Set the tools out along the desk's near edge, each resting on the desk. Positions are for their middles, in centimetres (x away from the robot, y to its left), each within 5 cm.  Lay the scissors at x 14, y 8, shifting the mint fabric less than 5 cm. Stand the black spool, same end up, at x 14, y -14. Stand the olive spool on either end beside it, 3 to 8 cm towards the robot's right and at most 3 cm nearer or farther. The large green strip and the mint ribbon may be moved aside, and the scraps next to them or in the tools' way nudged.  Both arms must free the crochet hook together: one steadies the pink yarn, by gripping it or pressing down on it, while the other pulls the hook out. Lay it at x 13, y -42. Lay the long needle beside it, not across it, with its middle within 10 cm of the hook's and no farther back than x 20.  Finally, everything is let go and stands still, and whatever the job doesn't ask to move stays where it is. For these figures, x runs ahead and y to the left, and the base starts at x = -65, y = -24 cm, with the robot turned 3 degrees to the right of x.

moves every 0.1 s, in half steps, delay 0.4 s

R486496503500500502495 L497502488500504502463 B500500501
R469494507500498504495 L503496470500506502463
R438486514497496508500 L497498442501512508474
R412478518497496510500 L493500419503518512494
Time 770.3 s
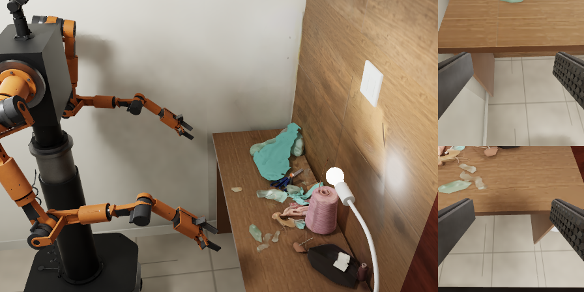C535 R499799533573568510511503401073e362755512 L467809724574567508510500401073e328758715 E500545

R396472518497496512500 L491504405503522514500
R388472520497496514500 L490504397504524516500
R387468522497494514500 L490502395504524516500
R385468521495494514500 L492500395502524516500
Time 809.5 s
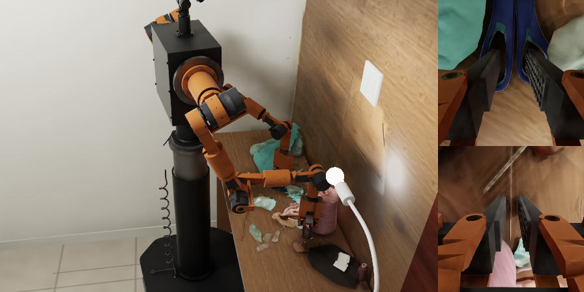C535 R587838578500600500401500517013e514752556 L570839659499600500574501433026e506734693 E500545

R501506496
R500506500
R500500500
R500500500
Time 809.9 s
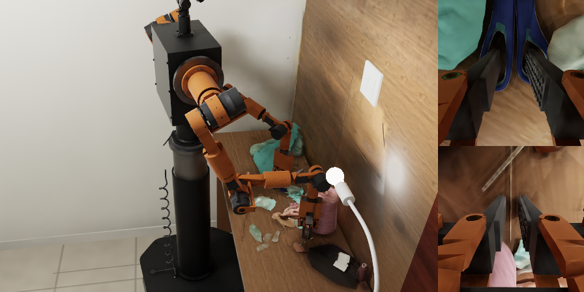C535 R587839578500600500402500517013e514753555 L570839659499600500574501433026e506734693 E500545

hold
hold
hold
R500502500
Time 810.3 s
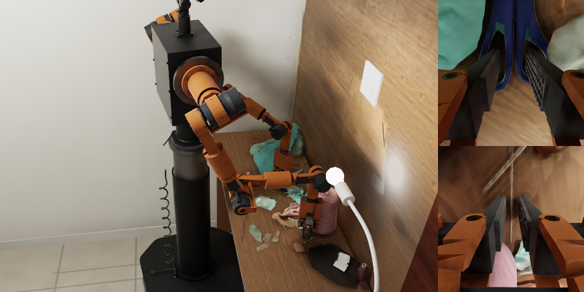C535 R588839578500600500401500517013e515753554 L570839659499600500574501433026e506734693 E500545

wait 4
R500502500500500500492 L500500500500498500474
R500502500500500500492 L500500500500498500474
R498502499 L500500500500500500485
R494504498 L500500500500500500485
L499500502500500500485
hold
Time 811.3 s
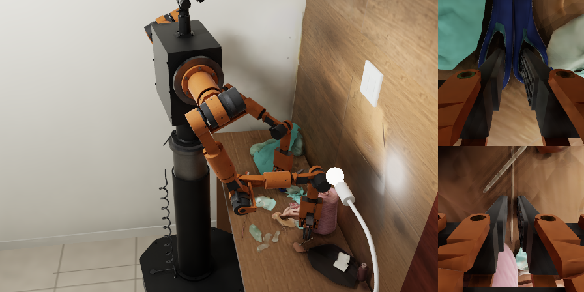C535 R588839578500600500402500517006e515753554 L570839659499600500574501433016e506734693 E500545

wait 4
R501498498500496500500 L497498497
R501496496500494500500 L494494494497500501490
R501490492506490500500 L489490488494500505490
R502484488513484500500 L484484484494500506490
R499482496524492497500 L481474479491500508490
R496478505537500497500 L478468476491500510490e507498519
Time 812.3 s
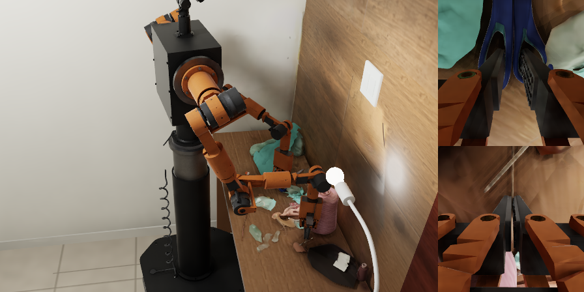C535 R588839577500600500401500516002e514753553 L570839658499600500574501433016e505734693 E500545

R493484517530502497500 L476458478491500510490e505500525
R494490525520504498500 L475452479489500509490
R495484530517502499500 L468442488494500505490
R495476530515502499500 L461436498
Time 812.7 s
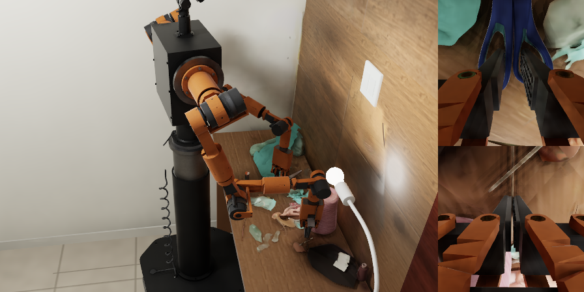C535 R588836577501599515400500508002e512754549 L566835654494600494574501433016e505735694 E500545

R495462523507500498500 L467454504503500499490
R495452517 L480470502
R497464510 L489488501
R498478508
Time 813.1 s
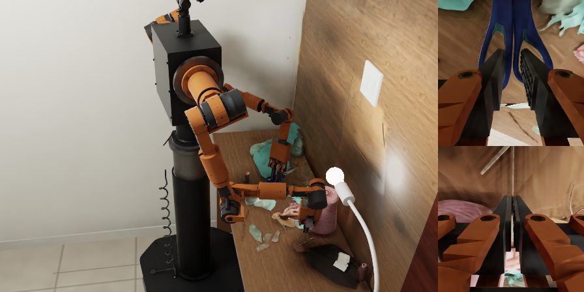C535 R587832582503595530401500511002e508755547 L561822650489599488574500433016e504736699 E500545

R499488504
hold
hold
hold
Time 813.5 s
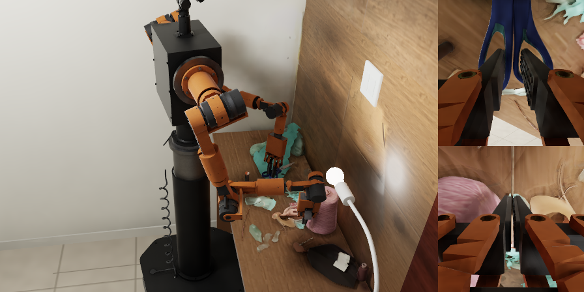C535 R585825585503595532401500511002e507755548 L557817650490599489574500433016e500739701 E500545

R488500505498500499500 L493500510503498499490
R476500509 L485500520503496499490
R447502523493502502500 L466504542503492499490
R425502533489504503500 L450506560503486497490
R408504538487504502500 L440508571505484497490
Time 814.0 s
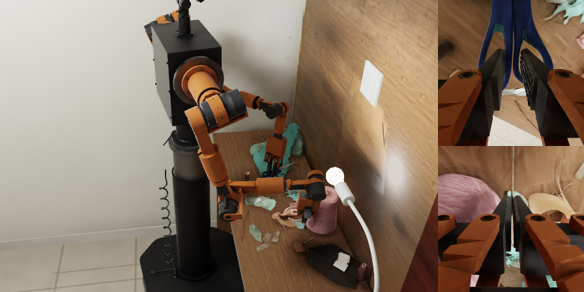C535 R585823585504595532401500511002e505755549 L557817651490599490575501433016e499740701 E500545

R399504539485504501500e421494511 L433508578505484497490
R397502541487504502500e427494504 L433508579505486497490
R400504538487502502500 L431510579507484498490e411534530
R399504539484502503500 L433508578507484498490e407530523
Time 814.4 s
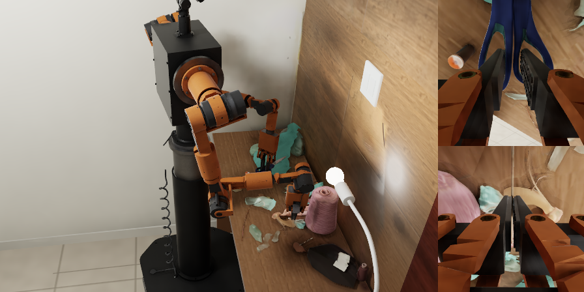C535 R572824591503597526401500514002e495754553 L549817661493599491580500440016e490746709 E500545

R398502543484504503500e444488505 L432508577505484497490
R401502542487504502500e453492496 L433508579505484497490
R402504538487502502500 L433508578505484497490
R418518533489502503500 L440522569505486497490e416508528
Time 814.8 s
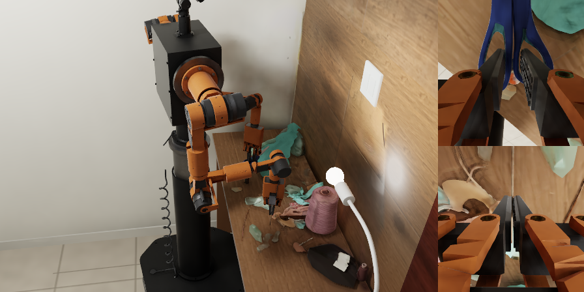C535 R550825599502599514402499518002e479752556 L534818677496600495586501450016e473753719 E500545

R435534528491500501500e488500490 L447534561505488497490e420504521
R464548514e513516471 L466548535503492499490
R494556500 L484560516
R503542497 L494560506
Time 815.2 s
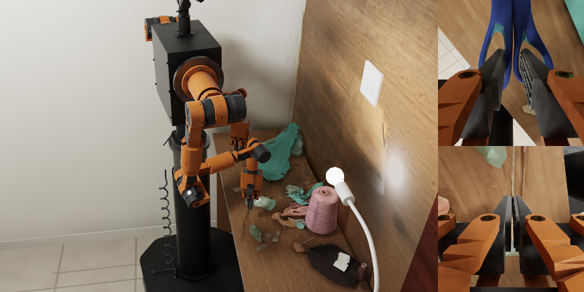C535 R529826608500600504402499521002e468749558 L521820694499600499592501460016e455756727 E500545

R500526500 L497556503
R500514500e527516475 L500538500
R502508501e532518470 L500522500
R503504499 L500512500
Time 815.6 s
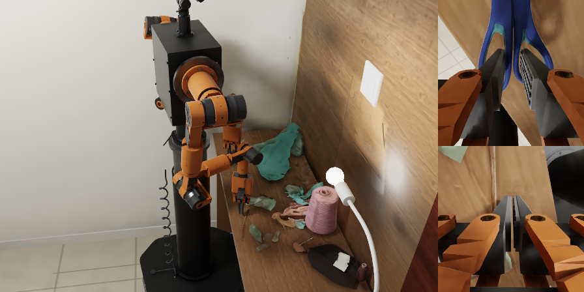C535 R522836610500600500402500521002e468750555 L514831700500600500594500465015e444756730 E500545

L500506500
hold
Re511506493
Re511506493
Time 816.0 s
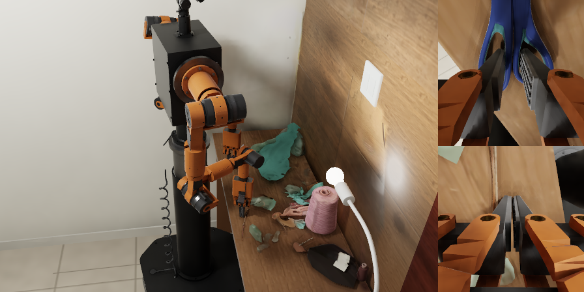C535 R523839610500600500402500522002e472753552 L514838701500600500594500465015e443756730 E500545

hold
hold
hold
hold
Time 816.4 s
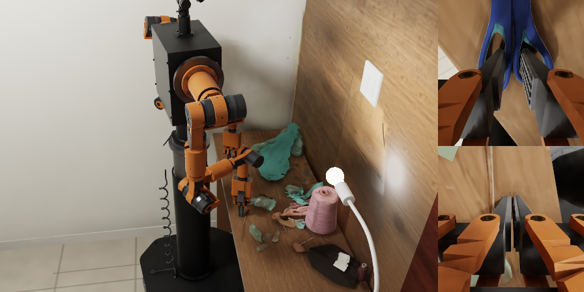C535 R523839611500600501402500521002e473753551 L514838701500600500594500465015e443756730 E500545

R500492500498500499515 L500500500500498500514
R499484497498500499515 L500500500500498500512
R499476477500498500511 L500500500500500500510
R500470454500496500500e501510452
R500484427500492500500e502512429 L500492500
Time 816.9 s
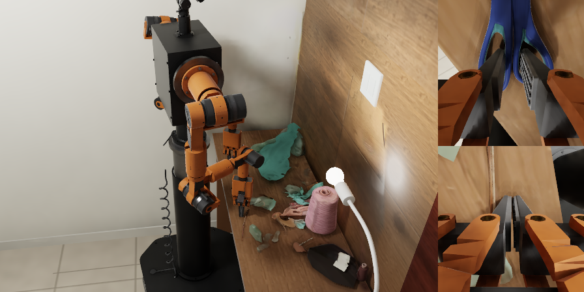C535 R523839610500600500402500521004e473753550 L514838701500600500594500465016e443756730 E500545

R502498408500488500500 L498486499
R501504404500490500500 L502468501
R503504406500490500500 L504450501500502500500
R500516435498494499500 L520446502500514500500
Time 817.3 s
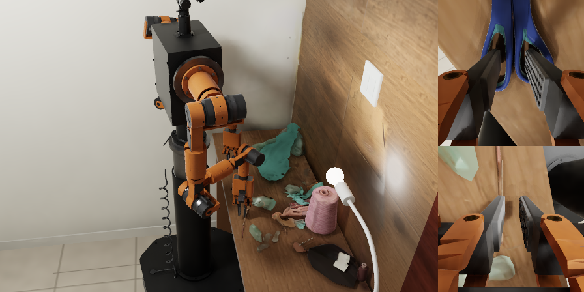C535 R523834603501600500402501519015e473754544 L514838701500600500594500465025e443756730 E500545

R500528468498498499500 L539448504500522500500
R499522489 L548456507500526500500
R501514498 L550462508500530500500
R500506500 L538474506500520500500
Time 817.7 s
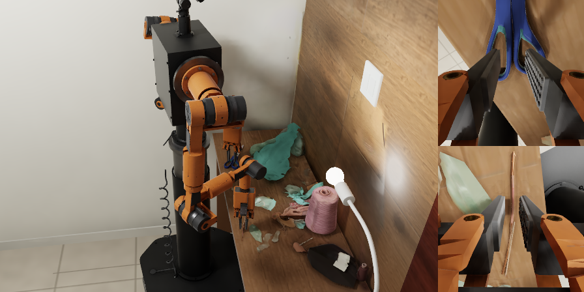C535 R524834584501600500401501511015e471755528 L515831701500600500593500463025e445756730 E500545

L524484503500510500500e525496500
L510492501e508500494
hold
hold
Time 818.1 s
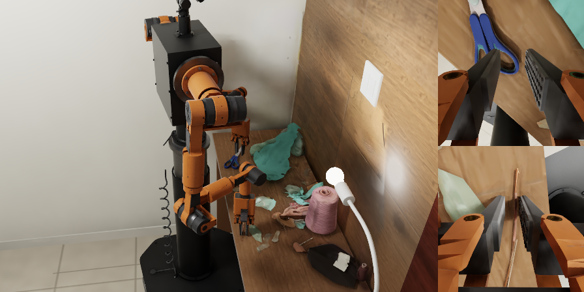C535 R524838582501600500401501511015e471755525 L525821702500600500584500446025e456754734 E500545

hold
hold
R498500499
R496502501
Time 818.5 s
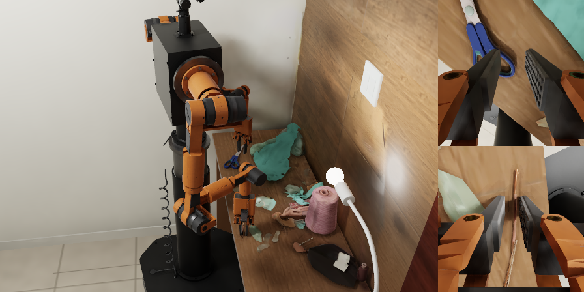C535 R524838582501600500401501511015e471755525 L527820703500600500582500443025e459753735 E500545

R497504501
R500506500
R500506500
R499506502
R500506500
R500500500
R500500500
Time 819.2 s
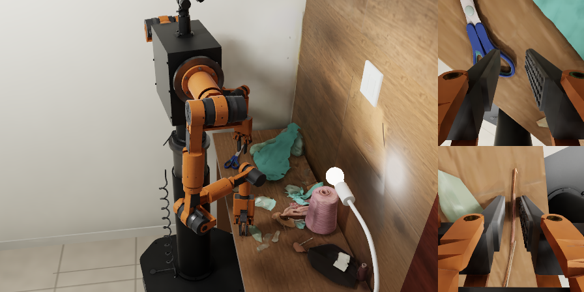C535 R523839582501600500401501510015e471755525 L527820703500600500582500443025e459753735 E500545

R501500498
R500498500
R498496499
hold
R500502500
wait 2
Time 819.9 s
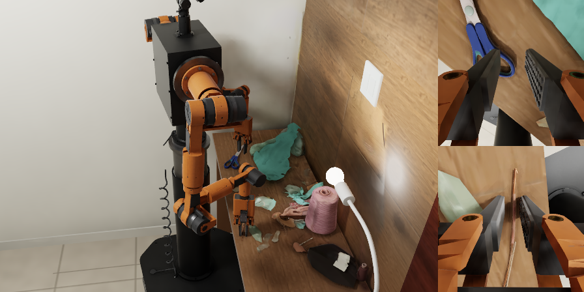C535 R524839582501600500401501510016e471755525 L527820703500600500582500442025e459753735 E500545

hold
hold
hold
R500502500
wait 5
R500502500500500500489
R500502500500500500489
R500500500500500500495
hold
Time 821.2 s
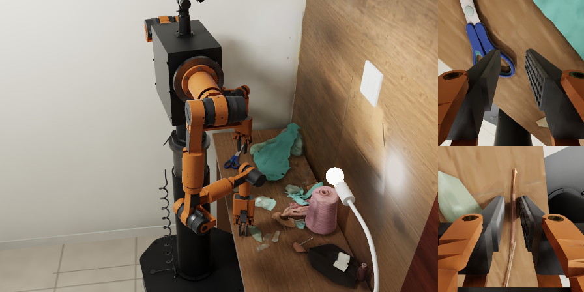C535 R523839582501600500401501510016e470754525 L527820703500600500582500442025e459753735 E500545

hold
hold
hold
hold
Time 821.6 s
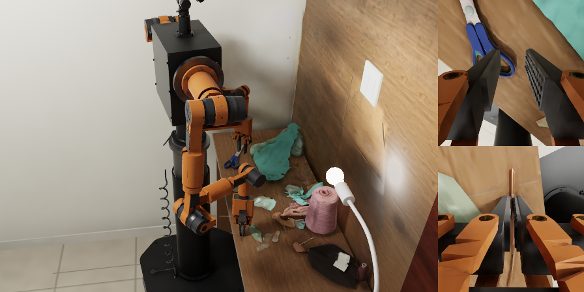C535 R522840582500600500401500511003e470754525 L527820703500600500582500442025e459753735 E500545

hold
hold
hold
R503500499
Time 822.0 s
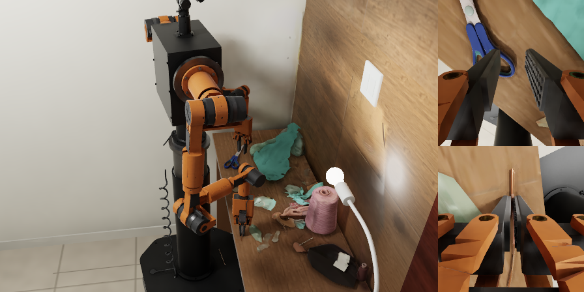C535 R522840582500600500401500511003e470754525 L527820703500600500582500442025e459753735 E500545

R503498499
R506496500500504500500
R511496499500510500500
R511498499500512500500
R511500499500514500500
R508500501500510500500
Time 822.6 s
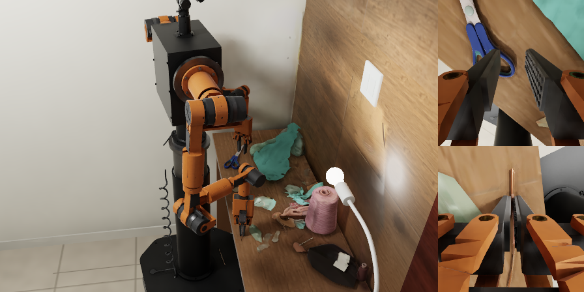C535 R523839582500600500401500511003e470754525 L527820703500600500582500442025e459753735 E500545

R504500501500506500500
hold
hold
hold
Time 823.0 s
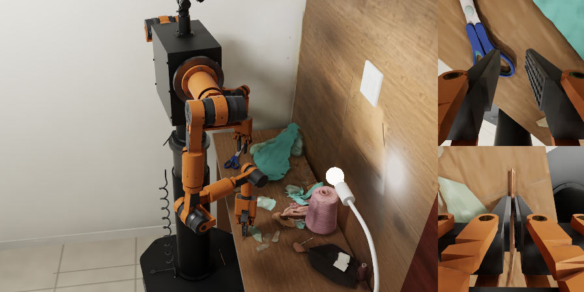C535 R525839581500600500402500520003e471755526 L527820703500600500582500442025e459753735 E500545

hold
R500500500500500500508
R500500500500500500508
R500500500500500500506
hold
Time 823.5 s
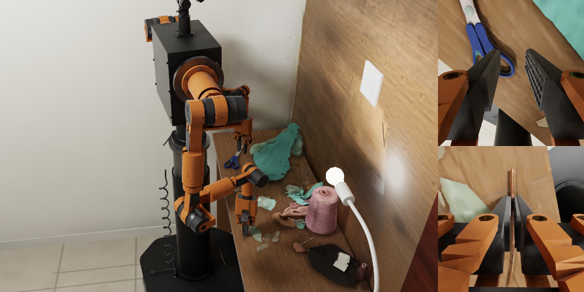C535 R526839582500600500402500522003e471755527 L527820703500600500582500442025e459753735 E500545

hold
hold
hold
hold
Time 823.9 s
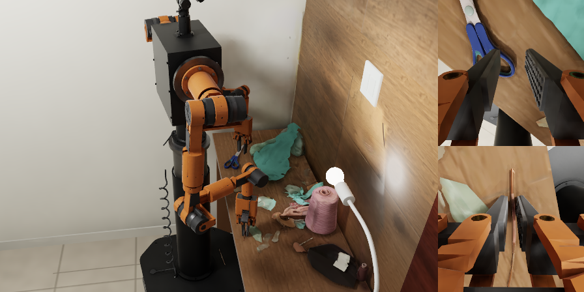C535 R526839581500600500402500522009e471755527 L527820703500600500582500442025e459753735 E500545

R500492500
R500486500
R502466501498494499500
R506446502499488497500
R515426511497466491500
R522414517492446485500
R544432535491438482500
R558452554491434482500e568514532
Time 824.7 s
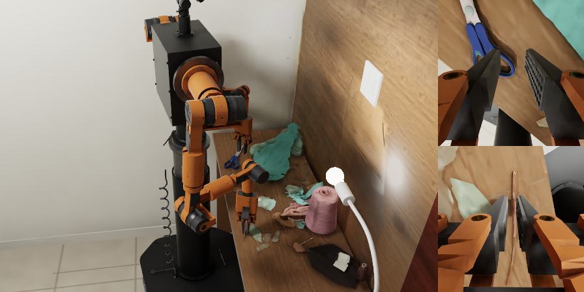C535 R526833581501600499402501519009e472755528 L527820703500600500582500442025e459753735 E500545

R574470572491432481500e575512541
R579486582491432482500
R583490583491434482500
R582490585491434481500
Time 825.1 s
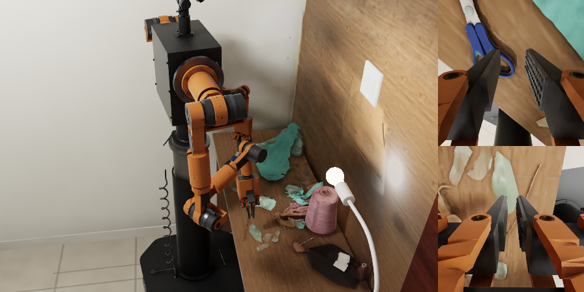C535 R533818587513599497403512477009e481757529 L527820703500600500582500442025e459753735 E500545

R582490585491432481500
R582490585491432482500
R583490583491432482500e578486525
R583488583491432481500e573482521
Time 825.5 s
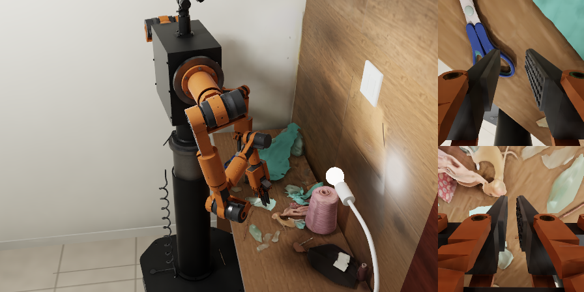C535 R550815604528596499431519431009e500758536 L527820703500600500582500442025e459753735 E500545

R580490584491434481500
R580490584491434482500
R583494583491434482500
R585496582493436483500
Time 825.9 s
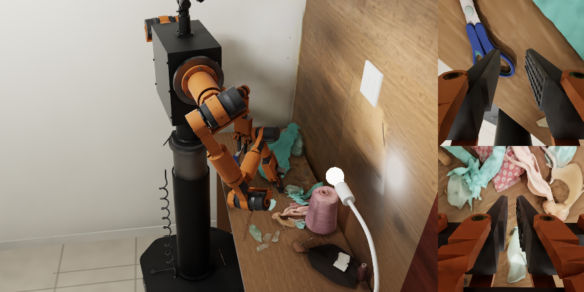C535 R567813623538592511480519404009e518756541 L527820703500600500582500442025e459753735 E500545

R583518564495454488500
R578538546496470492500e529480526
R561550526497486495500e506490527
R546554514
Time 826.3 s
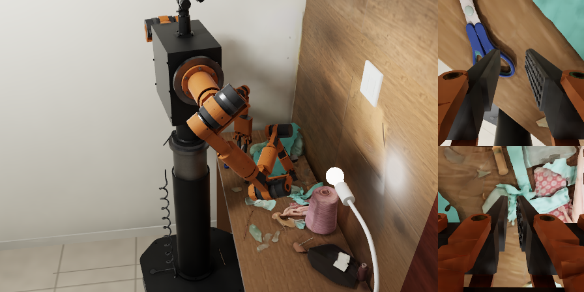C535 R584812642541588525533511406009e535750545 L527820703500600500582500442025e459753735 E500545

R531538508
R520522504
R510510503
hold
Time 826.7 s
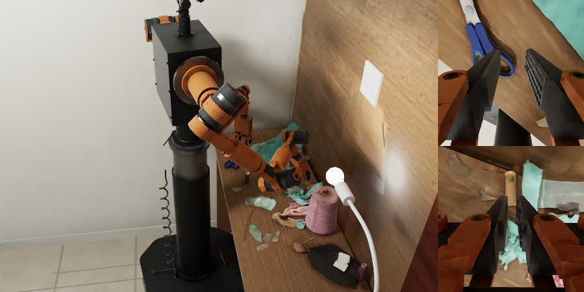C535 R600821649540586530551506414009e543745550 L527820703500600500582500442025e459753735 E500545

hold
hold
hold
R494500505500498500521
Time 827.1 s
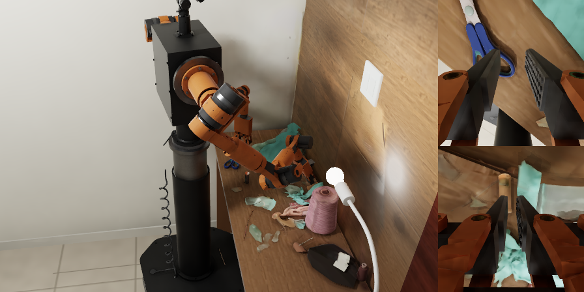C535 R603825650540586530551506414009e543744552 L527820703500600500582500442025e459753735 E500545

R491500510501496503521
R494512519501496503513
R498524527
R503530524e484498537
R510530520e484496537
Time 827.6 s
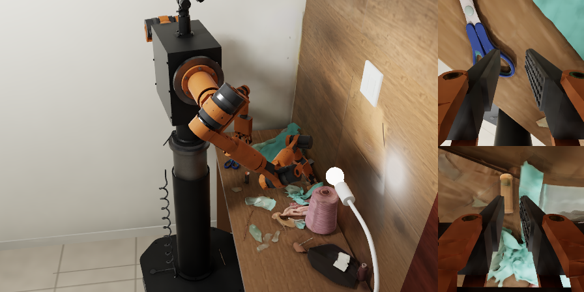C535 R603825651540586531552507415022e543744553 L527820703500600500582500442025e459753735 E500545

R513526511
R515520500
R513518498
R512518502
